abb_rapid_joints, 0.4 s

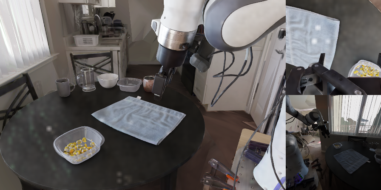R joints 4 -38 22 -157 -6 131 17, 372 113 294, 27 -24 -93, -14 95 -28, 89. Camera 133 583 514, 51 -76 -41, -83 -56 0
MoveAbsJ [3.8,-37.8,21.7,-156.5,-5.9,131.1,16.8], vmax, fine, tool0;
g_MoveTo 88.8;

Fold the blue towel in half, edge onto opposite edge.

MoveAbsJ [-1.5,-26.0,20.9,-151.5,-7.7,136.5,16.1], vmax, fine, tool0;
g_MoveTo 77.9;
